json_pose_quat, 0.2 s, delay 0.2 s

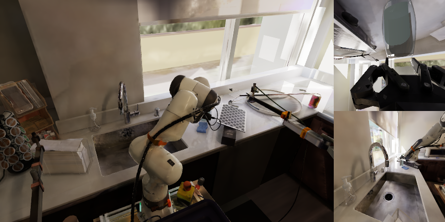R 535 -595 158, 62 -61 -49, 72 70 4, 61. Camera -554 176 904, 78 -33 -53, -38 -92 0
{"arm": {"position": [0.535, -0.595, 0.158], "rotation": [0.473, 0.346, 0.790, -0.182], "gripper": 0.061}}

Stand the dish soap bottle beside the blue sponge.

{"arm": {"position": [0.537, -0.596, 0.163], "rotation": [0.475, 0.347, 0.789, -0.179], "gripper": 0.089}}
